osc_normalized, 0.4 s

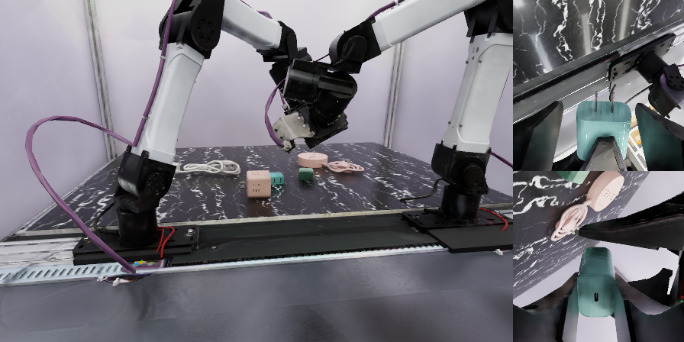R 185 -82 165, 78 0 -62, 55 46 70, 27. L 208 -88 154, -16 -52 -84, 0 -85 52, 66. Camera -484 163 282, 95 -12 -30, -13 -99 0

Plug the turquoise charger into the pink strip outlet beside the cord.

[0.004, -0.011, 0.001, -0.011, 0.003, -0.003, 1.00, 0.043, 0.173, 0.191, -0.015, -0.046, -0.075, -1.00]
